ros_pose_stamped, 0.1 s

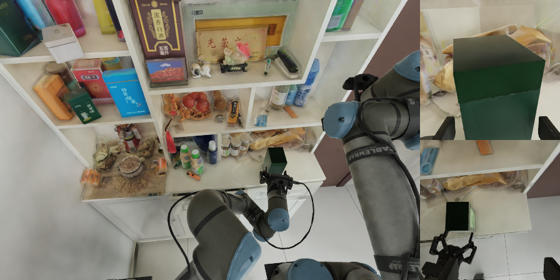R 397 -479 447, 34 -3 -94, -9 -100 0, 88. L 459 -362 95, 90 -31 -31, -32 -95 -1, 87. Camera -44 -18 972, 64 -4 -77, -8 -100 -2
right_pose: {position: {x: 0.3968, y: -0.4791, z: 0.4466}, orientation: {x: 0.984, y: -0.043, z: 0.173, w: 0.006}}
right_gripper: {position: 0.0876}
left_pose: {position: {x: 0.4587, y: -0.3619, z: 0.0952}, orientation: {x: 0.799, y: -0.135, z: 0.578, w: 0.093}}
left_gripper: {position: 0.0871}

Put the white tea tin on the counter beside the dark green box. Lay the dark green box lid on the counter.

right_pose: {position: {x: 0.3967, y: -0.4789, z: 0.4464}, orientation: {x: 0.984, y: -0.043, z: 0.172, w: 0.006}}
left_pose: {position: {x: 0.4511, y: -0.3602, z: 0.1011}, orientation: {x: 0.798, y: -0.135, z: 0.579, w: 0.096}}
left_gripper: {position: 0.0876}
